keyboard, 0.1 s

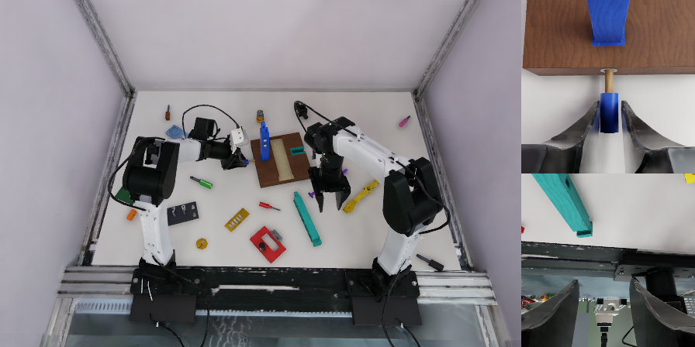R 188 864 382, 3 97 -25, 99 0 14, 46. L -66 957 591, 85 49 16, 20 -2 -98, 16. Camera 990, -1 87 49, 100 1 0

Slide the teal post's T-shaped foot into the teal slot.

R> x1 L> d3 w1 x16
